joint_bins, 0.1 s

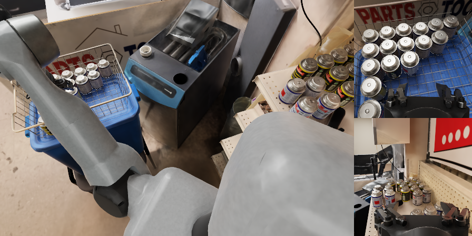R joints 25 -37 -28 83 70 -32 -80, 293 -581 290, 85 45 -27, 48 -88 1, 89. L joints 81 48 37 -87 -151 15 26, 243 766 -81, 32 25 -91, 66 -76 2, 62. Camera -32 55 714, 42 22 -88, 46 -89 0

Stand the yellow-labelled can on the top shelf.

128 128 128 128 128 128 128 255 127 125 140 129 127 127 132 178
